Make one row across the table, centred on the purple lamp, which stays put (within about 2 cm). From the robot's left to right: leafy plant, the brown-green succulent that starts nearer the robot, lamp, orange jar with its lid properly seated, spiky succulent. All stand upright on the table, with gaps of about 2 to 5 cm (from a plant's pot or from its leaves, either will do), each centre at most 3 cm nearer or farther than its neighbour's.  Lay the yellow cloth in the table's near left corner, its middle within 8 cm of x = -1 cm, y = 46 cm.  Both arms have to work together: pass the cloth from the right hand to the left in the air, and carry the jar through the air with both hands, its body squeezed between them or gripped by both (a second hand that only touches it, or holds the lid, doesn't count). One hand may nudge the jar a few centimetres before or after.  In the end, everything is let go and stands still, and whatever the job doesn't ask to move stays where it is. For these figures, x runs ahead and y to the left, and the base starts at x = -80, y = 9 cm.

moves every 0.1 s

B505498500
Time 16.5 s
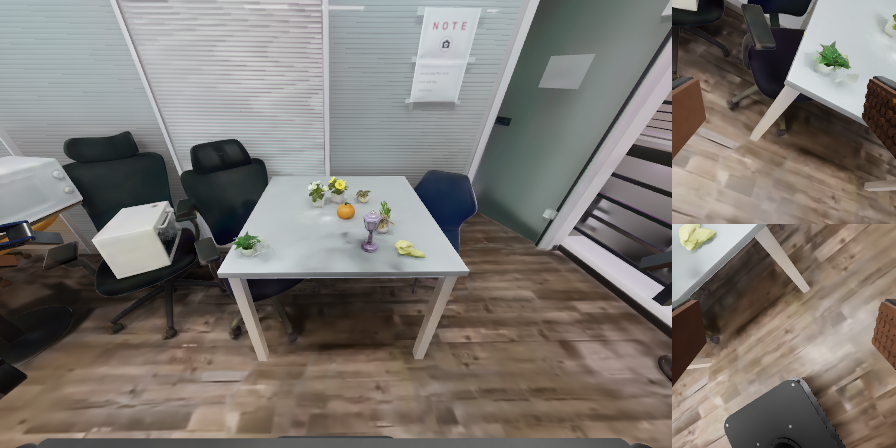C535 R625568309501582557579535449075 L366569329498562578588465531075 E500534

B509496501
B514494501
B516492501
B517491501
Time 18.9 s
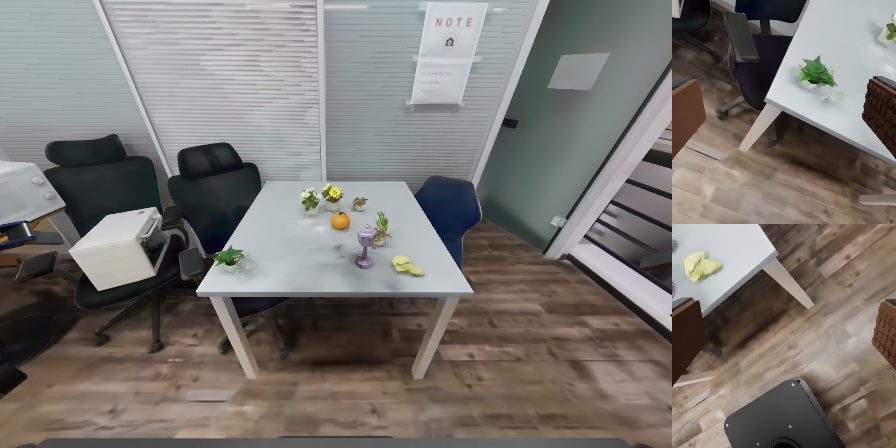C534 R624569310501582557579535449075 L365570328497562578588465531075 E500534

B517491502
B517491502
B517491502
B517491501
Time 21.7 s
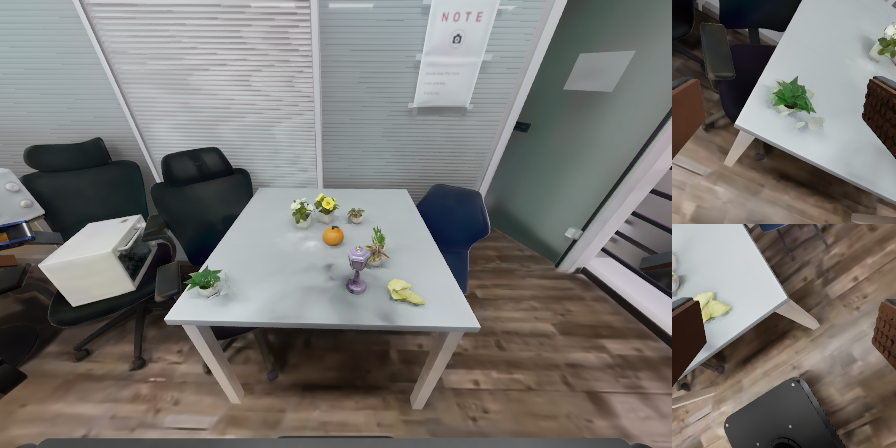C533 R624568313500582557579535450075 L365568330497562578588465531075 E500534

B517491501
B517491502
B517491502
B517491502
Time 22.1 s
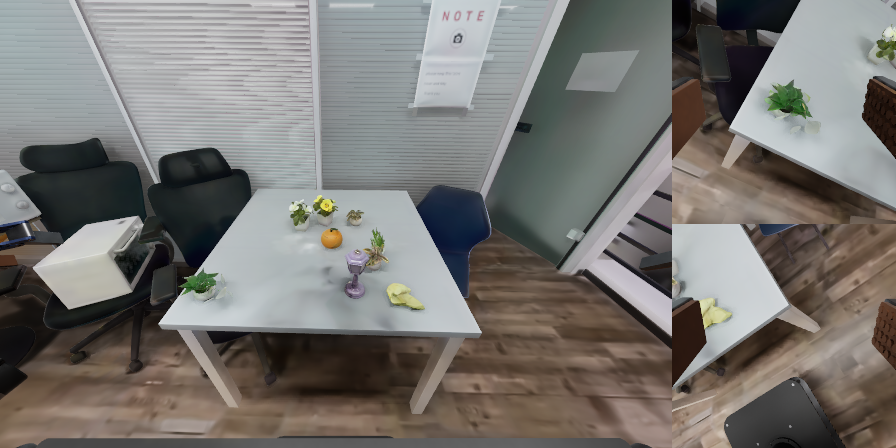C533 R626569311502582557578535448075 L367569335499562578589465529075 E500534

B518491502
B518491502
B518491502
B517491502
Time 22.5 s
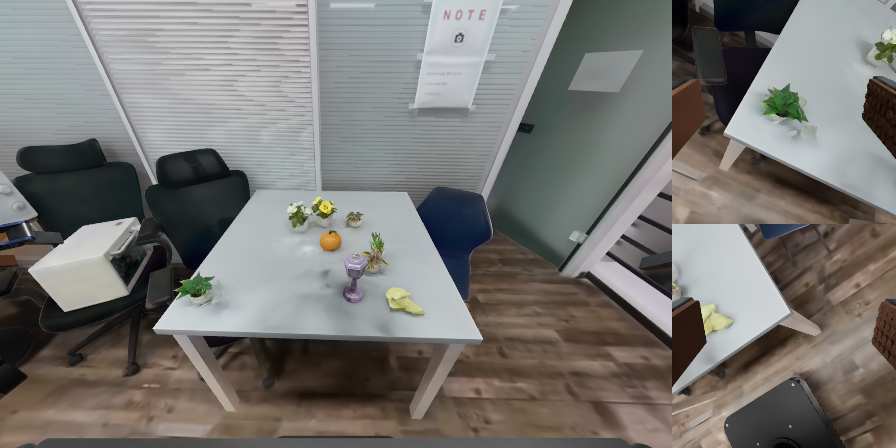C534 R631569309501582557579535449075 L371570328498562578588465531075 E500534

B517491502
B517491502
B517491502
B517491501
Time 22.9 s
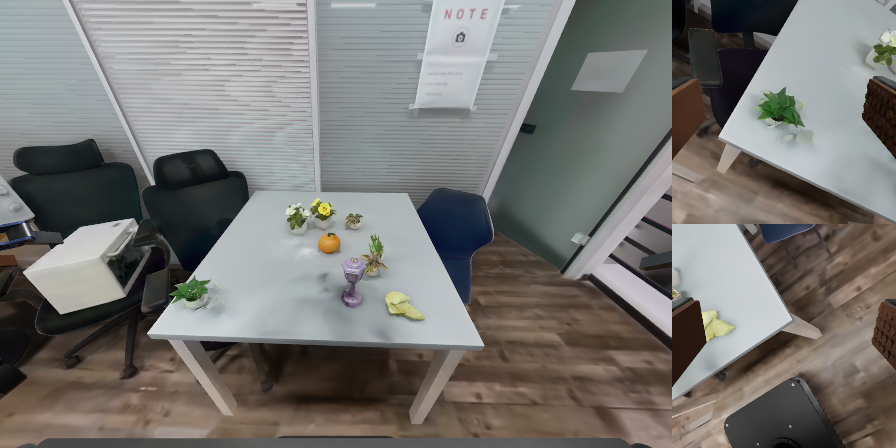C534 R630567310501582557579535449075 L371567331498562578589465530075 E500534

B517491501
B517491502
B517491502
B517491502
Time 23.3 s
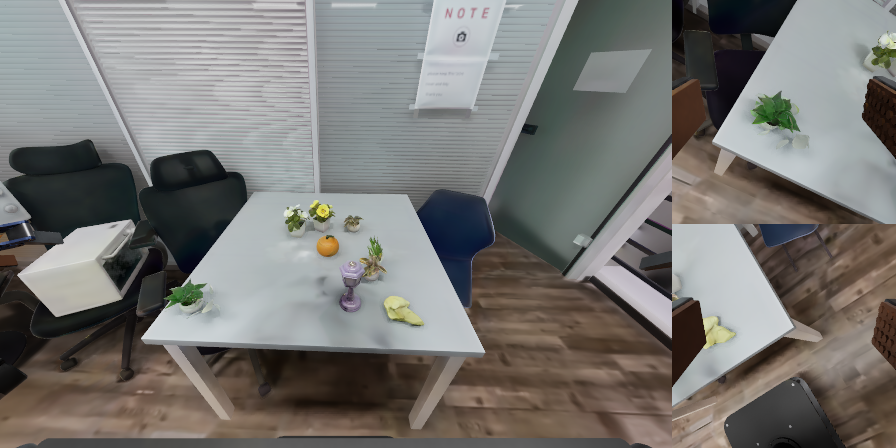C534 R625566311501582557579535449075 L366566331498562578589465530075 E500534

B517491502
B517492502
B517492502
B517491502
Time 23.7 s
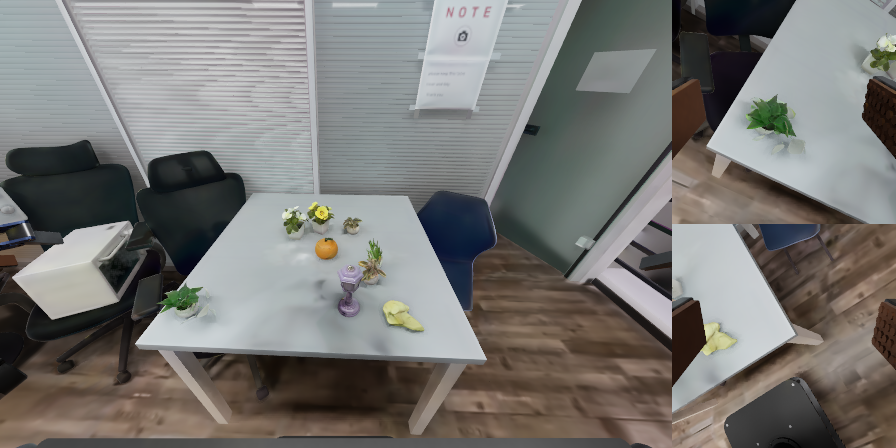C534 R626568310502582557578535448075 L368569333499562578589465529075 E500534

B517491502
B517491502
B517491502
B517491502
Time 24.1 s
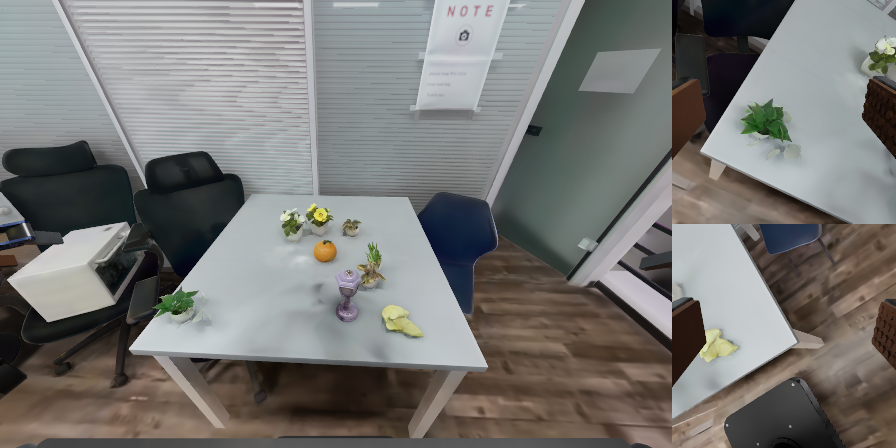C533 R627566311501582557579535449075 L368567332498562578589465530075 E500534

B517491501
B517491502
B517491502
B517491502
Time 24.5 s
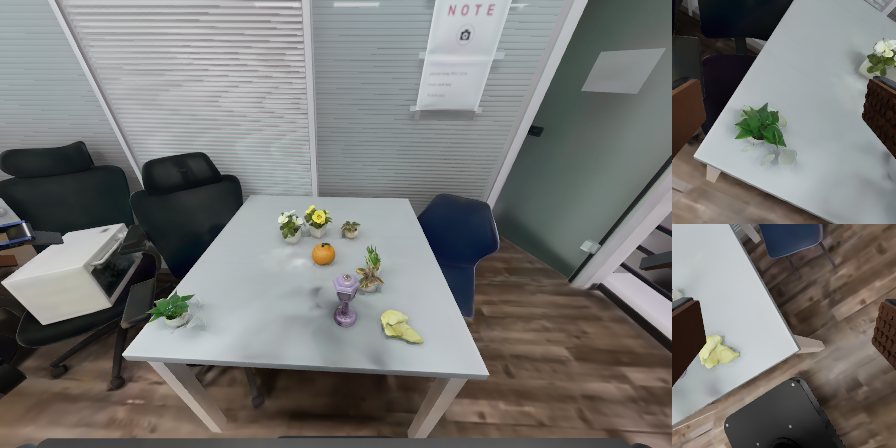C534 R628569309502582557578535448075 L369569332499562578589465529075 E500534

B517491502
B517491502
B517491502
B517491502
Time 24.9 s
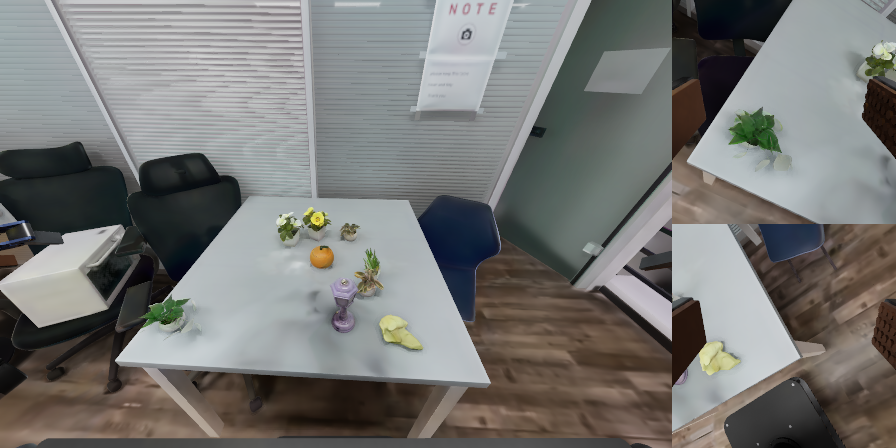C534 R624570313500582557579535449075 L365570331497562578588465531075 E500534

B517491501
B517491501
B517491502
B517491502
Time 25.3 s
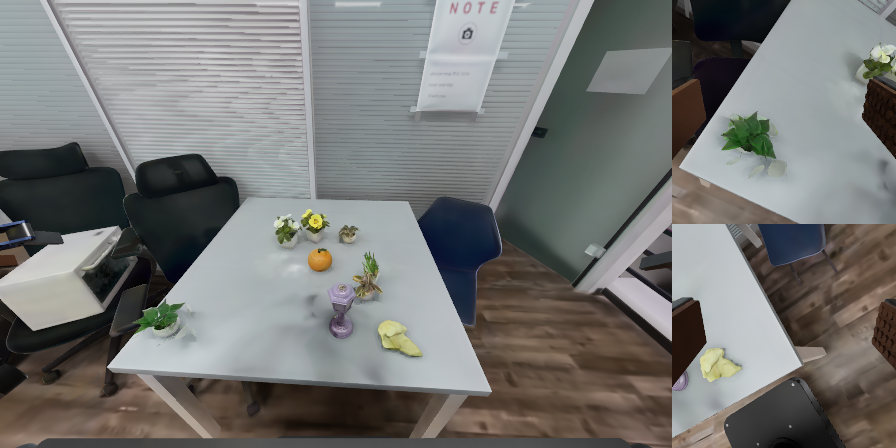C534 R627567312501582557579535449075 L368567331498562578588465531075 E500534

B517491502
B517491502
B517491502
B517491502
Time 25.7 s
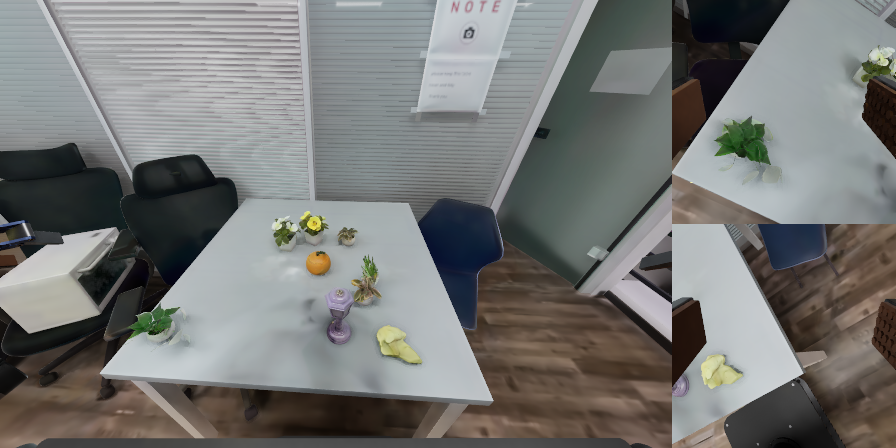C533 R626566311501582557579535449075 L367567331498562578589465530075 E500534

B518491502
B518491502
B518491501
B517491501
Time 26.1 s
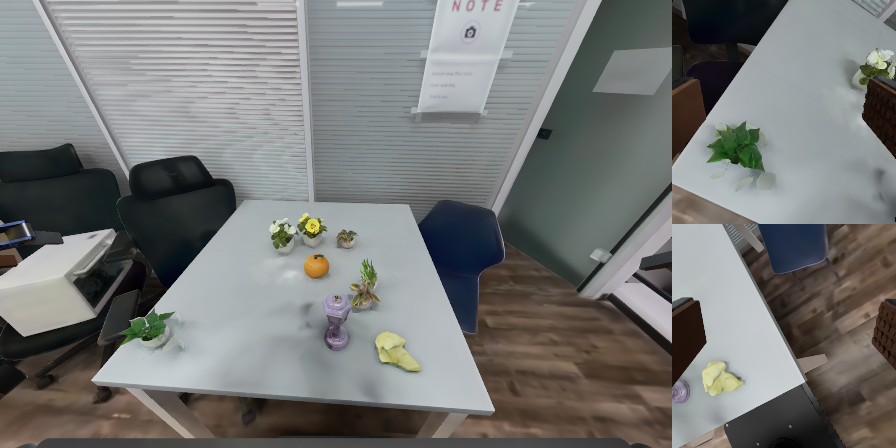C535 R625568311501582557579535449075 L366568330497562578588465531075 E500534

B517491502
B517491502
B512493502
B508495501
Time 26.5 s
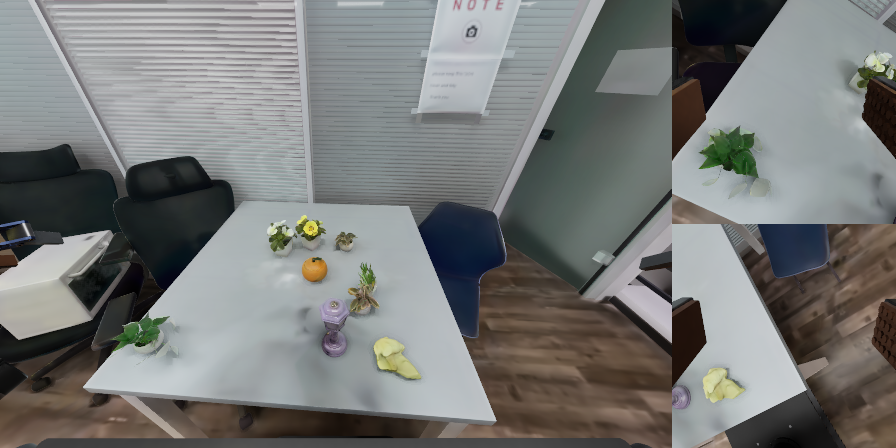C533 R628566310501582557579535449075 L369567330498562578589465530075 E500534

hold
hold
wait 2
R496503501497503503500 L503502499498497497500
R492507501495506507500 L505504498496494493500
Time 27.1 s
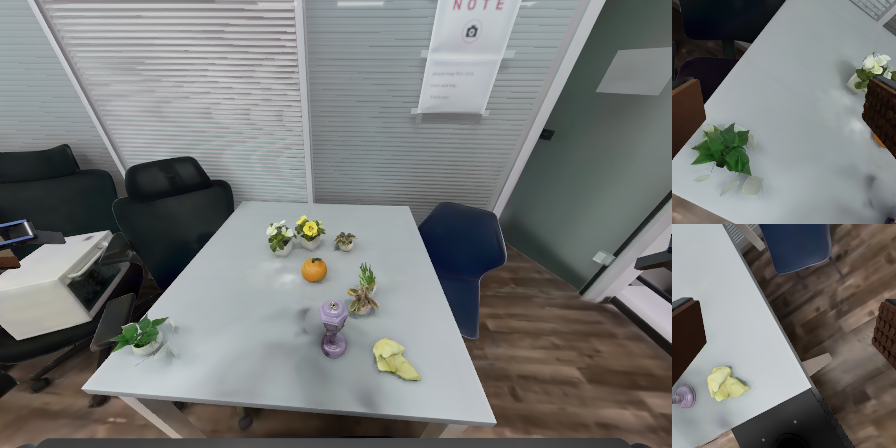C534 R625571310499584555576536446075 L368571328498564577585461535075 E500534

R488515501490512512500 L510510497491491489500
R482520503486517517500 L515514497488489485500
R480525503483520519500 L517519496485487485500
R479527504482523520500 L521520497484485484500
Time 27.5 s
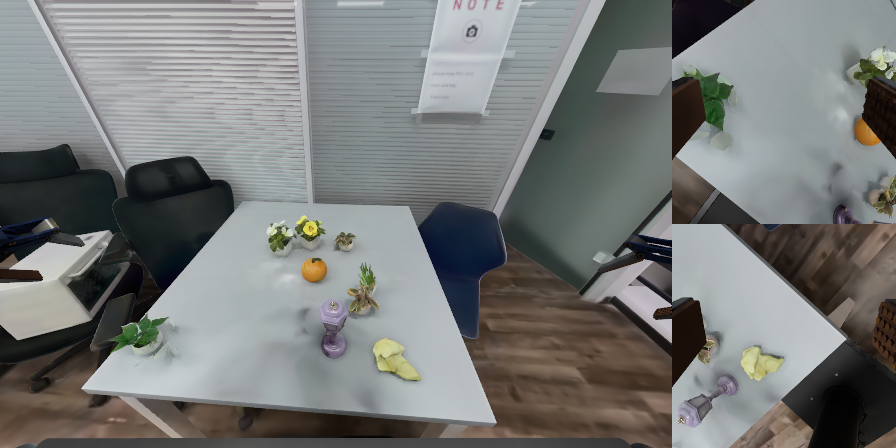C534 R616580312487591538546540421075 L376577327502576564565450557075 E500534

R478527504482524520500 L524521498483484484500
R477527504483524520500 L525523500482482484500
R477526504482524519500 L528525503480480484500
R477525503482524519500 L530527505479478484500
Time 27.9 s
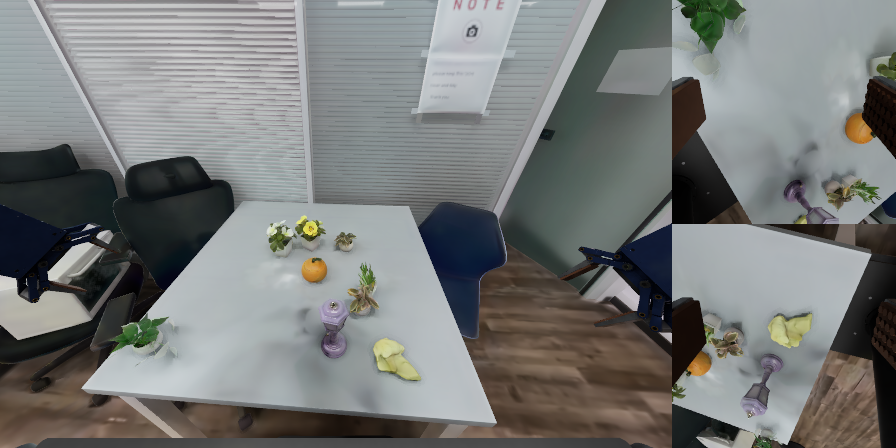C534 R605590315469592523502524403075 L388586329508590543529457585075 E500534

R477524503482525519500 L532528507478477485500
R477524503481525519500 L534529508477476486500
R478525503481525518500 L536529509477475487500
R479525503481526517500 L536530508477475487500
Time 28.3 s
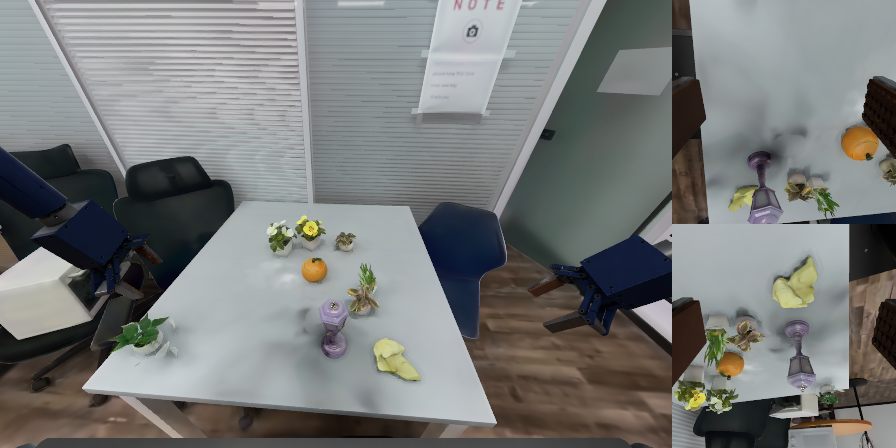C534 R593600317449585514461492408075 L404598333519597516484487598075 E500534

R479524504481526517500 L537530508477475488500
R479525503481526516500 L537530508477474490500
R480526503481526515500 L538529509477474491500
R480526504481526515500 L538528509476474491500
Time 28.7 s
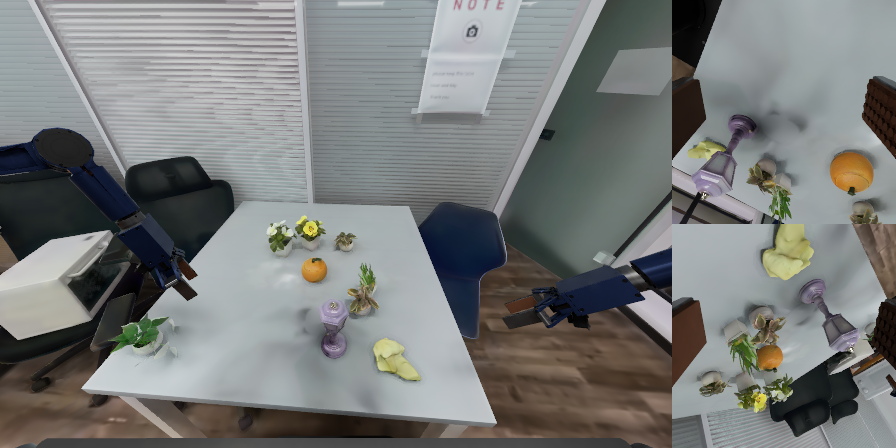C534 R584610321435574517435456438075 L420610337534594493446525581075 E500534

R480527503481527515500 L538528509476474491500
R480527502481527515500 L538529510476474492500
R480525502481528514500 L538529512476474493500
R480524502480528513500 L538529513476474493500
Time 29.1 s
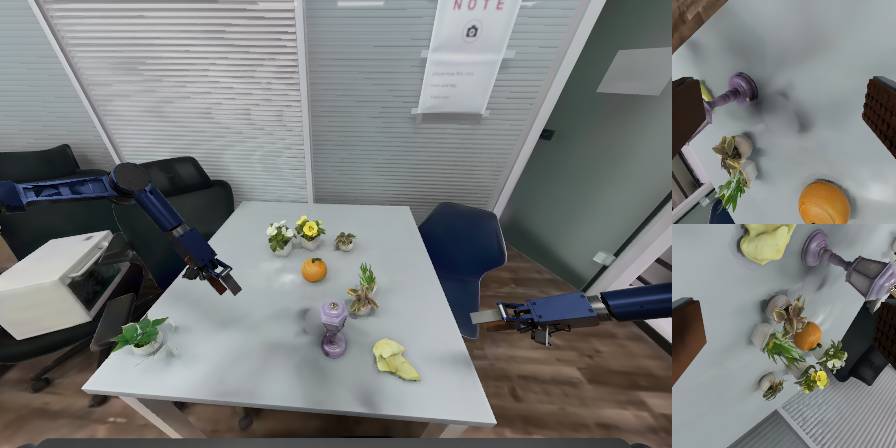C534 R575620323428564528431429485075 L437622343552583478426556538075 E500534

R481522502481527513500 L539530514475474493500
R482522502481528513500 L539530514475474493500
R483521501480528512500 L540530514475474494500
R483519500480527511500 L541531514475474494500
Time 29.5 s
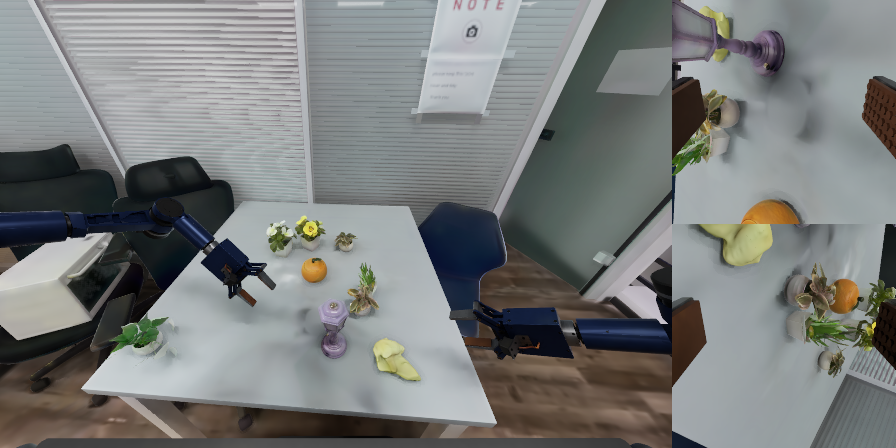C534 R567629326432560542450420534075 L455634351570567475429568482075 E500534

R483518498479527511500 L542530514475475493500
R484518496478526510500 L541529513474476493500
R484518494477525509500 L541528512473476494500
R484518493476525509500 L541527511473476494500
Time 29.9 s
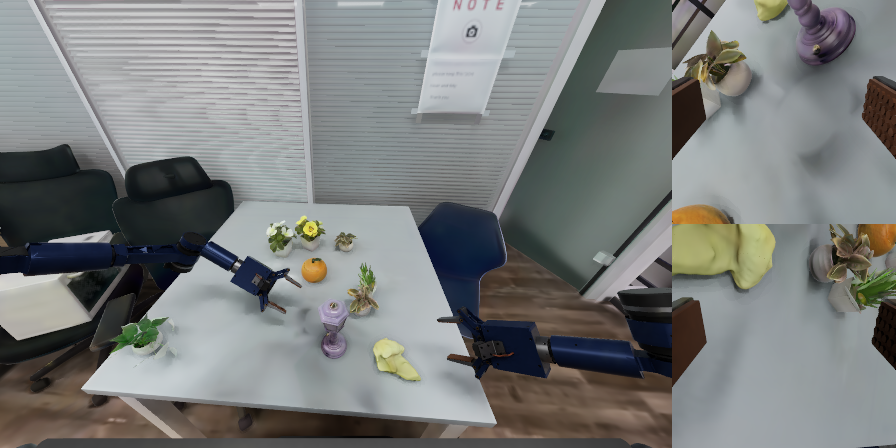C534 R562637324442566547486435574075 L473646358585550482453556432075 E500534

R485518492475524507500 L540525511472477493500
R486518491474523506500 L538525511471478493500
R487519491474522505500 L539525511472478494500
R488520492474522503500 L540525511471479494500
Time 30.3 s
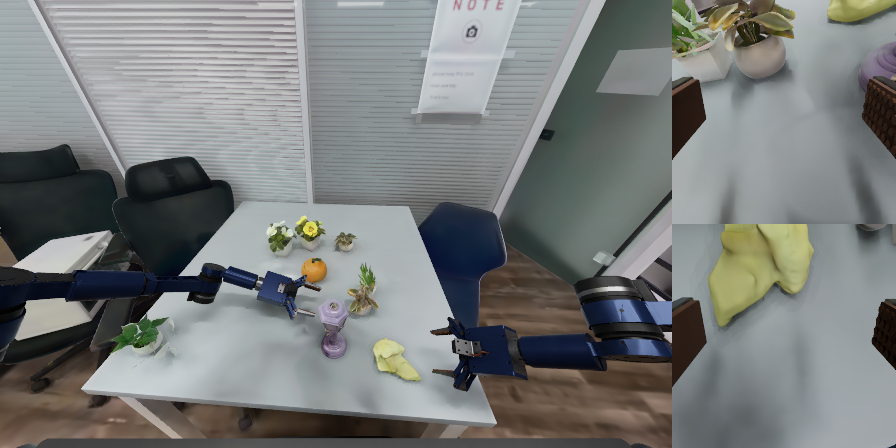C534 R557647321453580537523470593075 L490656364593535495487521403075 E500534

R489517492475521501500 L543522508477484495500
R490515491477519499500 L547518506483488496500
R492510493483513498500 L539510502491495497500
R492505494489507499500 L530504498
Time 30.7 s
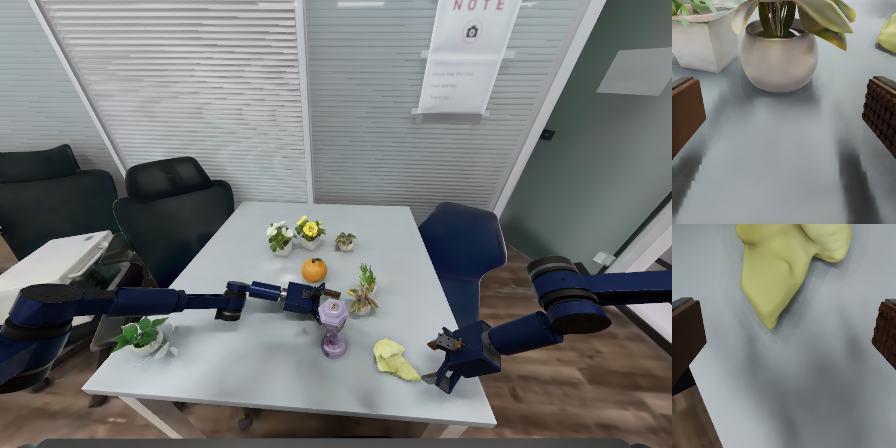C534 R554653317462590522546498589075 L507663366595530502502500400075 E500534

R496502497495504500500 L516501499
L504500499
hold
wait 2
L512502502500500500495
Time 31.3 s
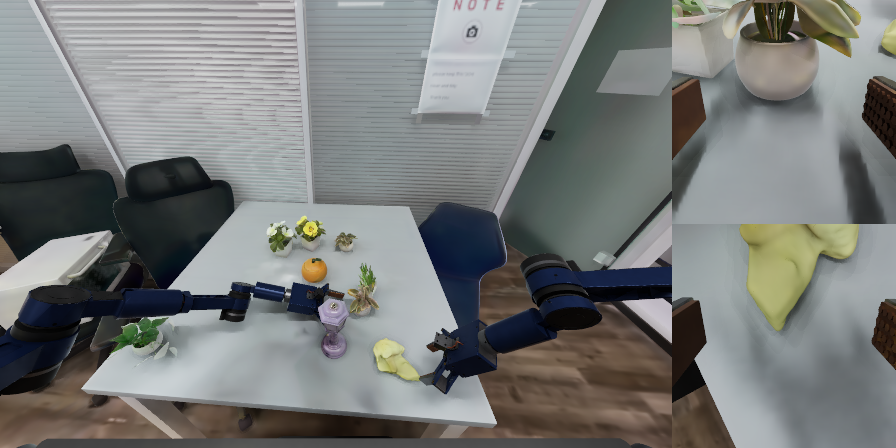C534 R554653317463591520548500588075 L510664367595530502502500400075 E500534

L523504504500500500495
L525503502500500500494
L523502501
L520502500
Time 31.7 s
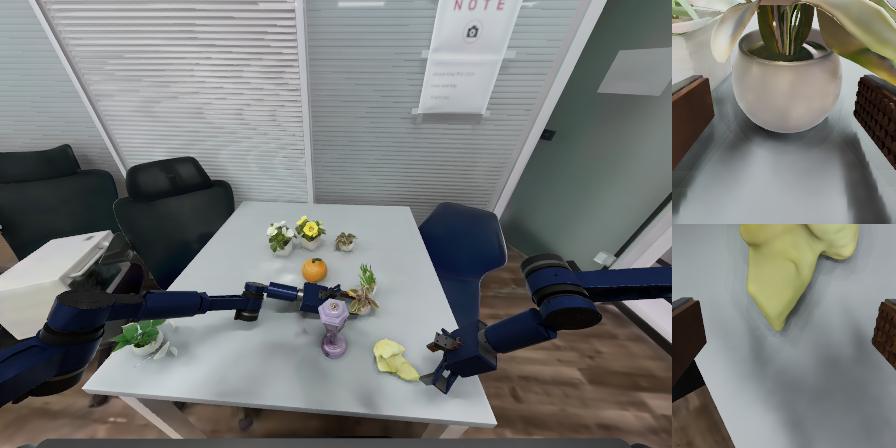C534 R554653317463591520548500588075 L520665368595531502502500400069 E500534

L518501499
L510500499500500500495
L504500499500500500495
L501500500500500500489
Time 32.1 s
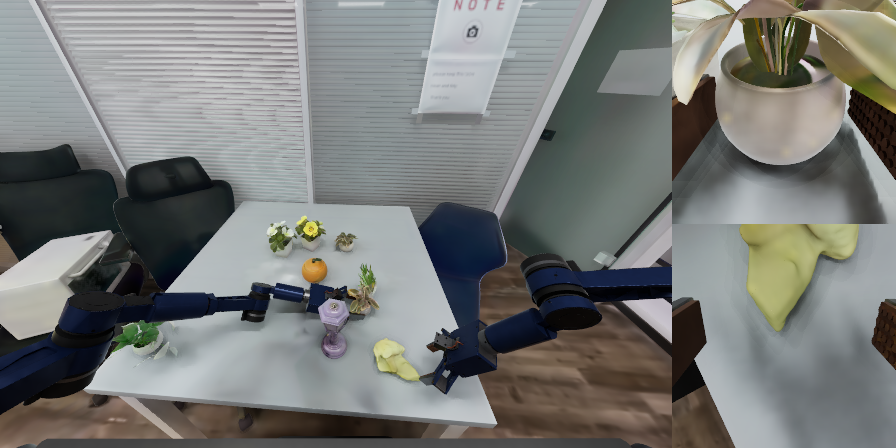C534 R554653317463591520548500588075 L524665367595530502502500400063 E500534

L501500500500500500489
L500500500500500500489
L500500500500500500489
L500500500500500500495
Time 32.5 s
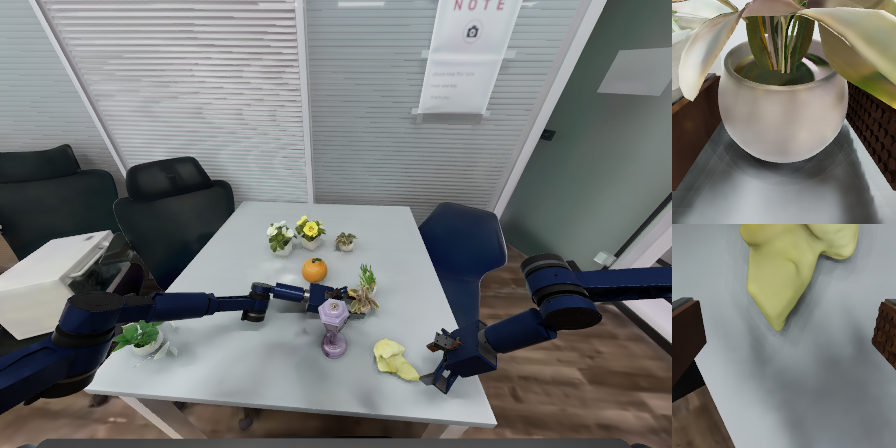C534 R554653317463591520548500588075 L524665368595530502502500400059 E500534

L500500500500500500495
L497493499500499500495
L494487498500498500505
L480487494500496500500
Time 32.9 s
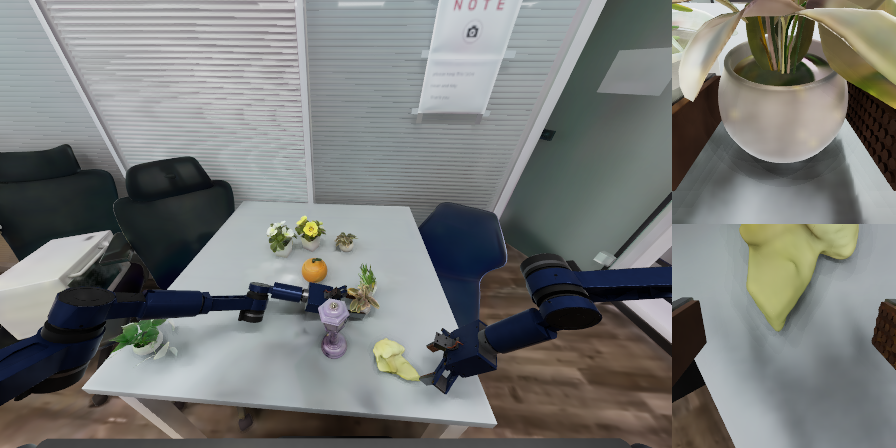C534 R554653317463591520548500588075 L522662366595530504504500400059 E500534

L468489491500493500500
L453492489500491500500
L443495487500490500500
L441500485499489500500
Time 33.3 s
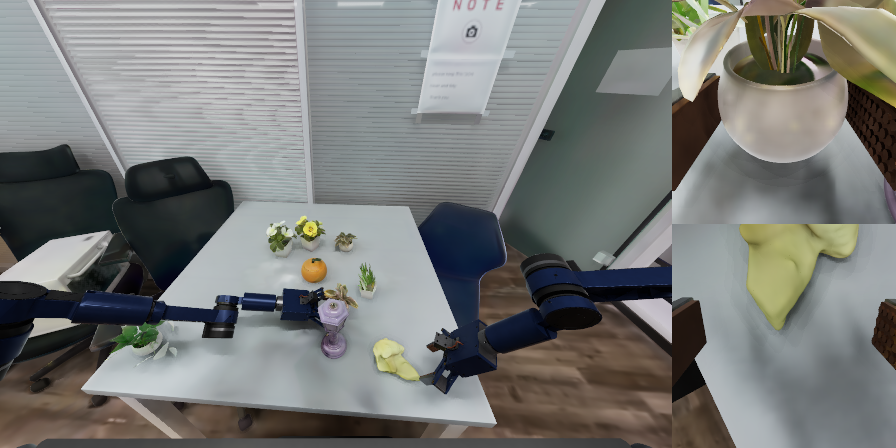C534 R554653317463591520548500588075 L502658361594530517518502402059 E500534

L441504483498489500500
L451506479498490500500
L461507477499491500500
L469507475499491500500
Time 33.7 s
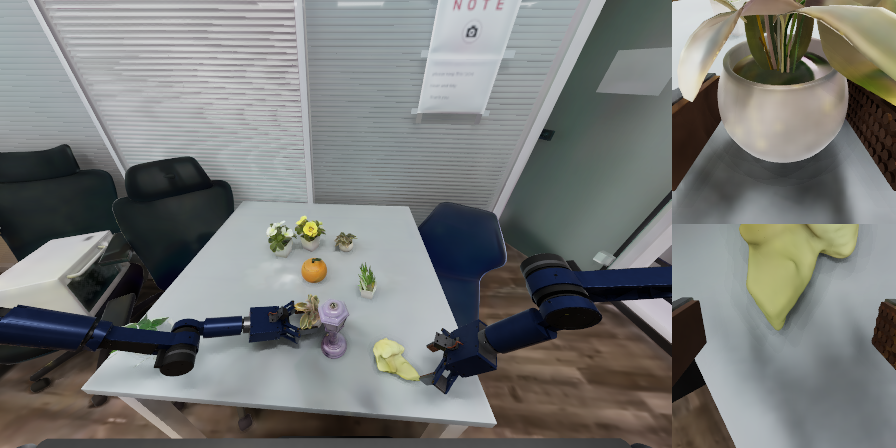C534 R554653317463591520548500588075 L483661352590530531532502405059 E500534

L476507474499490500500
L481506475499491500500
L485505476498492500500
L492508486499495500500
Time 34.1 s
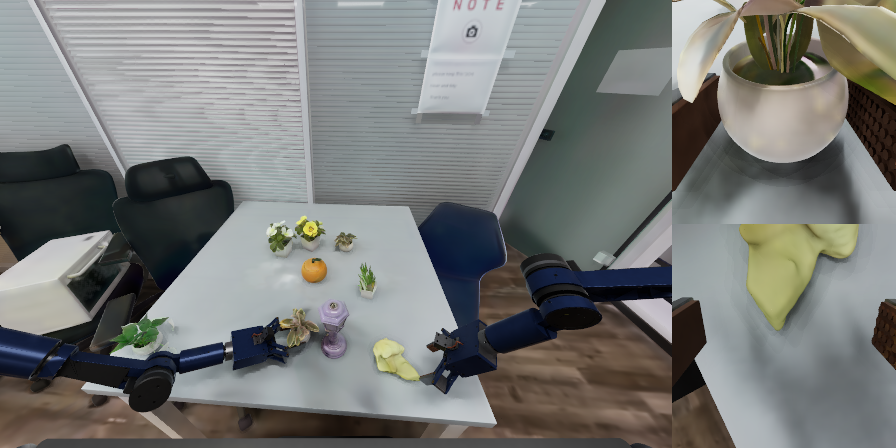C534 R554653317463591520548500588075 L475663343586531542543501410059 E500534

L497510496
L499506499
hold
hold
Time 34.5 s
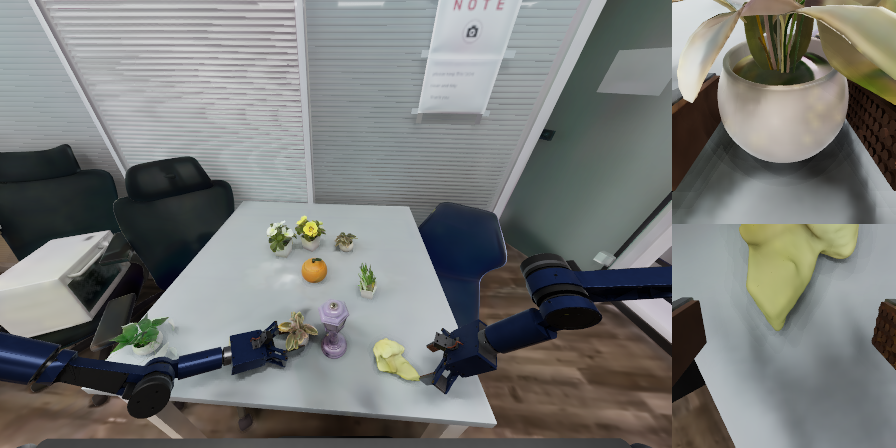C534 R554653317463591520548500588075 L474665342585531542544501410059 E500534

hold
L499500500500500500517
L499500500500500500517
L492499496500500500513
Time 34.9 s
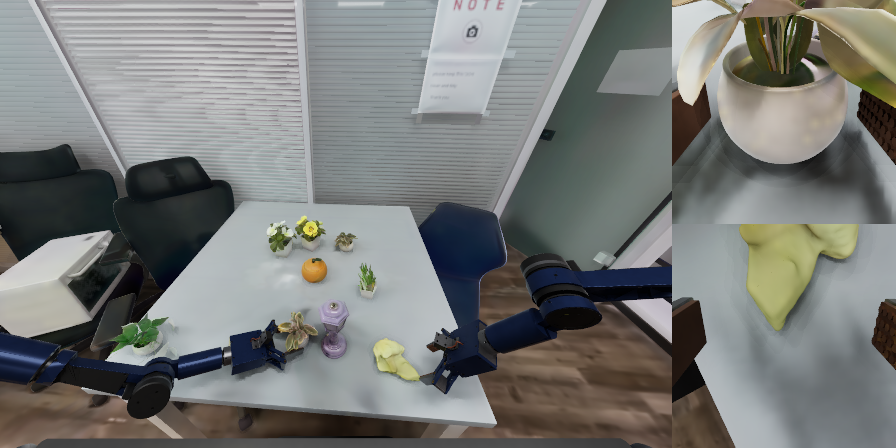C534 R554653317463591520548500588075 L474665341585531542544501410073 E500534

L485498492
L473497488
L464496483
L452497476500499500500
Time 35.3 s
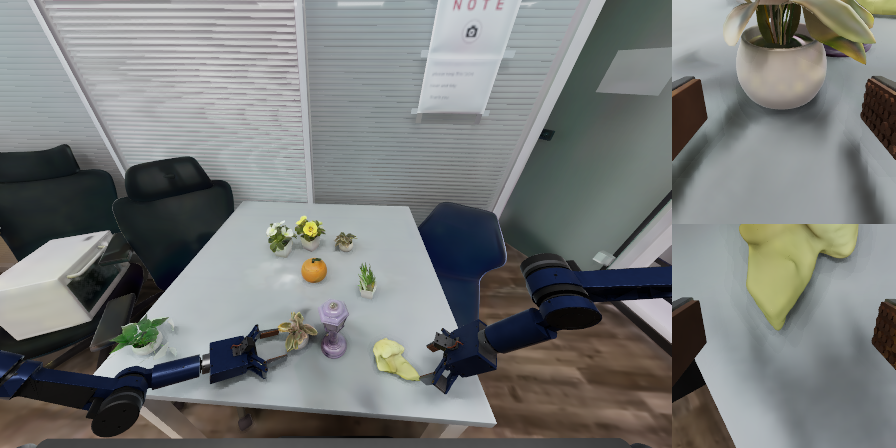C534 R554653317463591520548500588075 L462663335586530542544501410074 E500534

L443498471
L441501468499497500500
L442502467499496500500
L443504465499496500500
